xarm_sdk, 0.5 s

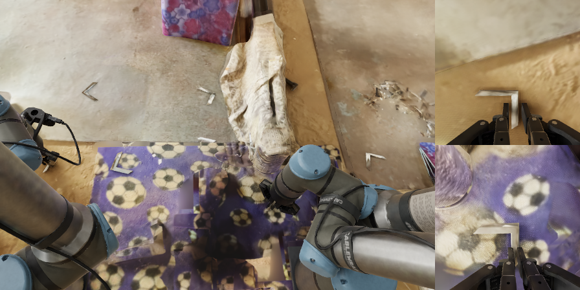R 208 -245 28, -4 1 -100, -71 -71 3, 9. L 359 454 13, 1 1 -100, -29 -96 -1, 22. Camera -5 -1 872, 44 -9 -89, -4 -100 8
right.set_servo_cartesian([207.6, -244.9, 28.0, 178.4, 2.0, -45.1])
right.set_gripper_position(84)
left.set_servo_cartesian([359.4, 454.0, 13.3, -179.3, -0.4, -16.8])
left.set_gripper_position(209)

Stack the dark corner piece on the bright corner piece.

right.set_servo_cartesian([207.3, -246.5, 23.7, 178.3, 2.1, -45.1])
right.set_gripper_position(428)
left.set_servo_cartesian([359.4, 453.9, 11.2, -179.4, -0.4, -17.0])
left.set_gripper_position(86)
